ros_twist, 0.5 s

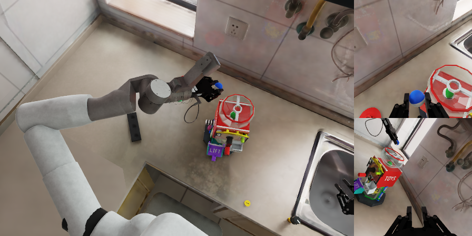R 411 -339 326, 56 83 -8, 71 -42 56, 16. L 532 107 336, 71 -49 -50, -60 -80 -6, 27. Camera 99 26 1024, 36 19 -91, 47 -88 0

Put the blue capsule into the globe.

right_twist: {linear: {x: 0.000, y: 0.000, z: 0.000}, angular: {x: 0.00, y: 0.00, z: 0.00}}
right_gripper: {position: 0.016}
left_twist: {linear: {x: 0.009, y: -0.198, z: -0.004}, angular: {x: -0.39, y: -0.29, z: -0.27}}
left_gripper: {position: 0.000}
